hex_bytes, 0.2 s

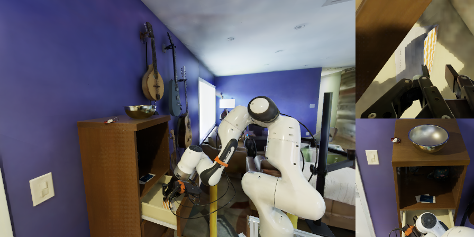R -78 540 740, -48 87 11, -84 -43 -32, 28. Camera 695, 0 12 99, 100 4 0

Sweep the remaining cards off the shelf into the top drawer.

7DF83B7088018037E5ABE
